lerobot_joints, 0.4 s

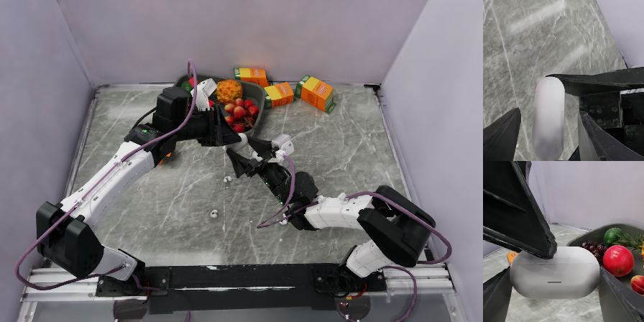R joints 48 86 30 77 9 4, 292 1 266, 72 60 36, 67 -73 -12, 68. L joints -29 82 74 -20 29 -30, 310 25 281, 44 -81 -40, -49 -58 64, 45. Camera -191 15 961, 53 -2 -85, -2 -100 1
{"right_j1.pos": 48.3, "right_j2.pos": 86.1, "right_j3.pos": 29.8, "right_j4.pos": 76.6, "right_j5.pos": 9.0, "right_j6.pos": 4.3, "right_grip.pos": 78, "left_j1.pos": -29.3, "left_j2.pos": 82.2, "left_j3.pos": 74.3, "left_j4.pos": -20.1, "left_j5.pos": 29.3, "left_j6.pos": -30.1, "left_grip.pos": 52}

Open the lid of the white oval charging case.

{"right_j1.pos": 48.3, "right_j2.pos": 86.1, "right_j3.pos": 29.8, "right_j4.pos": 76.6, "right_j5.pos": 9.0, "right_j6.pos": 4.3, "right_grip.pos": 31, "left_j1.pos": -29.5, "left_j2.pos": 81.8, "left_j3.pos": 73.4, "left_j4.pos": -19.0, "left_j5.pos": 28.8, "left_j6.pos": -30.5, "left_grip.pos": 44}
